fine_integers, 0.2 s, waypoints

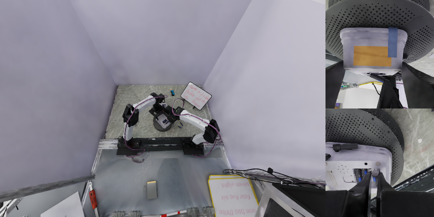R 194 -80 131, 31 -3 -95, -73 -65 -22, 10. L 243 8 120, -16 -14 -98, 68 -73 -1, 84. Camera -160 12 972, 50 -3 -87, 1 -100 3
19428,-7991,13101,-27250,12590,-4544,971,24262,843,11992,28484,11152,-3100,8411

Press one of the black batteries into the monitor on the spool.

19235,-7687,12462,-27561,12426,-4439,0,24397,2139,9300,29325,11604,-2833,4280
